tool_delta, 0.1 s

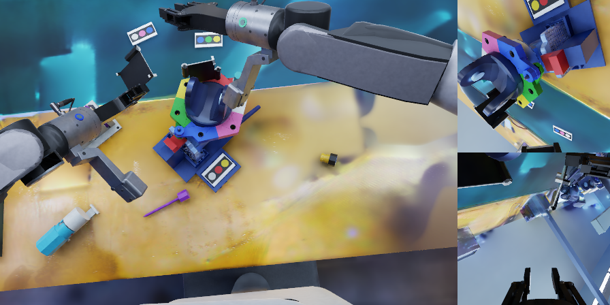R -126 531 391, -80 37 48, -60 -54 -59, 29. L -223 657 287, 33 70 63, -77 59 -25, 37. Camera 854, -6 97 25, 100 6 0

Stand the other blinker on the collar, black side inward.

R500500500500500500499 L488479505506497499463
